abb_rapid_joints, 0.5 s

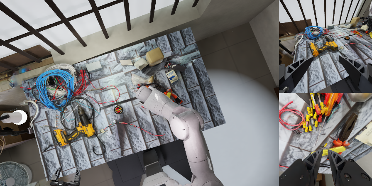R joints 11 -86 -69 -70 139 58 -8, 413 -207 54, -18 -35 -92, 59 -79 18, 16. L joints 123 -78 -154 -121 2 30 -83, 252 419 189, 74 -29 -61, -38 -92 -2, 90. Camera 401 -48 1464, 8 -3 -100, -35 -94 0
T_ROB_R: MoveAbsJ [10.6,-85.8,-69.3,-70.3,139.1,58.1,-8.1], vmax, fine, tool0;
T_ROB_R: g_MoveTo 15.6;
T_ROB_L: MoveAbsJ [123.0,-78.2,-153.8,-121.1,2.2,29.5,-82.8], vmax, fine, tool0;
T_ROB_L: g_MoveTo 89.8;

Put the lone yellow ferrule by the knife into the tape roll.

T_ROB_R: MoveAbsJ [5.9,-87.6,-72.9,-65.5,137.1,55.5,-3.5], vmax, fine, tool0;
T_ROB_R: g_MoveTo 16.7;
